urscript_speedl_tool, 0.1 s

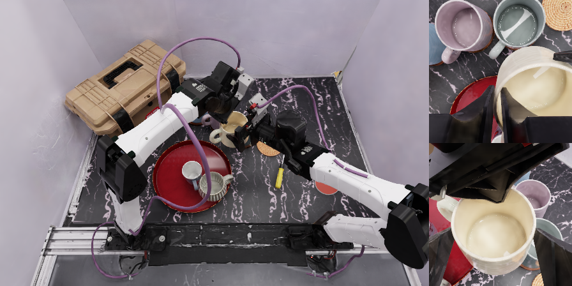R 61 625 435, -72 21 66, 67 -2 74, 91. L 21 633 482, 35 79 50, 75 9 -66, 6. Camera 852, -2 86 51, 100 3 0

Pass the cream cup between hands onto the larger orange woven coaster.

speedl(in_tool([0.000, 0.000, 0.000, 0.00, 0.00, 0.00]), a=5) # right
rq_move(116) # right
speedl(in_tool([0.011, 0.007, -0.010, -0.09, 0.06, -0.01]), a=5) # left
rq_move(255) # left
